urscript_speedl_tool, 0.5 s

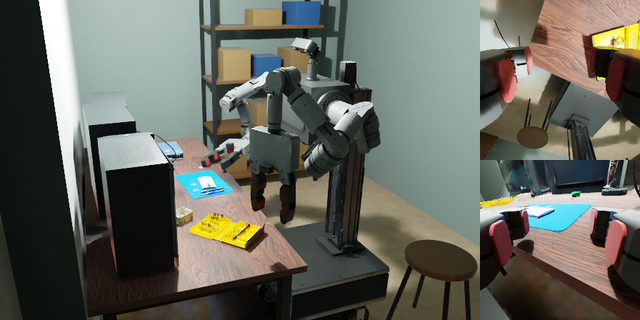R -141 820 2182, -54 16 -83, -82 13 56, 106. L 110 678 1338, 0 100 1, -68 -1 74, 106. Camera 852, 0 34 94, 100 0 0

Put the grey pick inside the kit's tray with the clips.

speedl(in_tool([-0.011, -0.028, -0.034, 0.17, -0.04, -0.04]), a=5) # right
rq_move(0) # right
speedl(in_tool([0.000, 0.000, 0.000, 0.00, 0.00, 0.00]), a=5) # left
rq_move(1) # left
